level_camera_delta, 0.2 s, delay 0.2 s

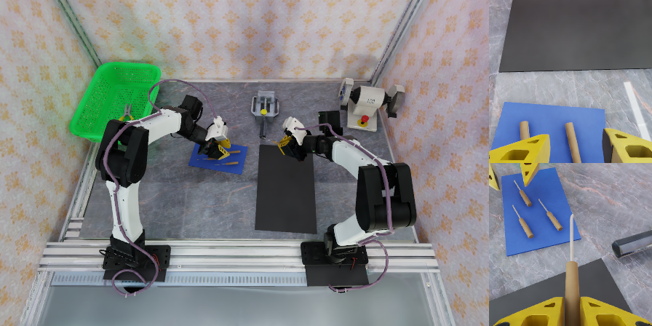R 121 798 522, -75 56 36, 44 1 90, 8. L -67 835 526, 81 57 -16, -14 -7 -99, 30. Camera 928, -1 87 49, 100 1 0

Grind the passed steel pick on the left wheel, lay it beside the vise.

R594493533500558501492 L416543507506475496501
